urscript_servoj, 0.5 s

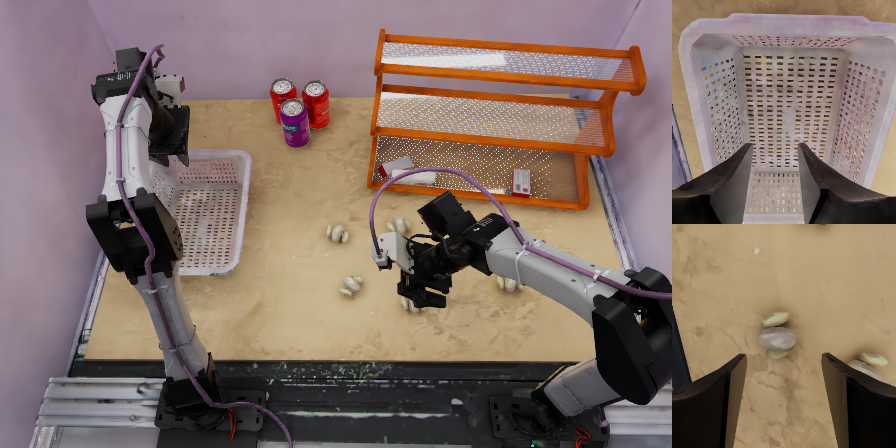R joints 37 87 56 -38 -24 -46, 221 -77 78, 1 52 -85, 100 -3 -1, 60. L joints 14 126 132 -75 4 11, 457 411 176, 35 2 -94, 4 -100 -1, 37. Camera -158 29 963, 51 5 -86, 3 -100 -4
servoj([0.6431, 1.5217, 0.9849, -0.6561, -0.4217, -0.8079]) # right
rq_move(82) # right
servoj([0.2367, 2.2016, 2.3091, -1.3120, 0.0655, 0.1885]) # left
rq_move(150) # left

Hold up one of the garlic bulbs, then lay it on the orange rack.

servoj([0.6465, 1.5295, 0.9824, -0.6542, -0.4596, -0.8276]) # right
rq_move(81) # right
servoj([0.2379, 2.2065, 2.3191, -1.3240, 0.0746, 0.1922]) # left
rq_move(152) # left
